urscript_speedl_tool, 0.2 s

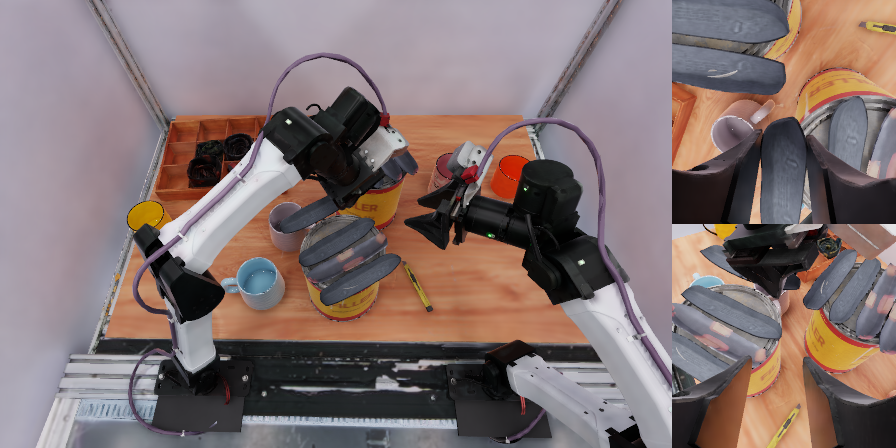R 129 536 340, -83 25 50, 50 -5 86, 41. L 12 598 417, 37 86 34, 51 12 -85, 36. Camera 854, -1 86 51, 100 2 0

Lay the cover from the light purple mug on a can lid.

speedl(in_tool([0.002, -0.003, -0.004, -0.01, -0.01, 0.01]), a=5) # right
rq_move(134) # right
speedl(in_tool([0.000, 0.000, 0.000, 0.03, -0.01, -0.01]), a=5) # left
rq_move(255) # left
